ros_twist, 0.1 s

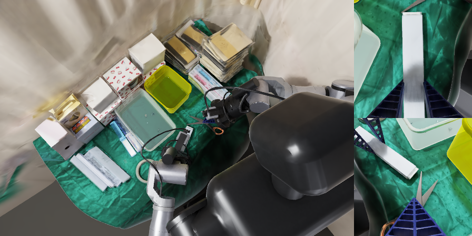R 288 -34 51, 16 65 -74, 97 -23 1, 0. L 236 119 18, 26 -34 -90, -81 -59 -1, 32. Camera 119 201 1145, 21 -13 -97, -51 -86 0

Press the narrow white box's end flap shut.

right_twist: {linear: {x: -0.008, y: 0.043, z: -0.002}, angular: {x: 0.00, y: 0.00, z: 0.00}}
right_gripper: {position: 0.000}
left_twist: {linear: {x: 0.022, y: 0.008, z: 0.069}, angular: {x: 0.02, y: -0.03, z: -0.31}}
left_gripper: {position: 0.022}
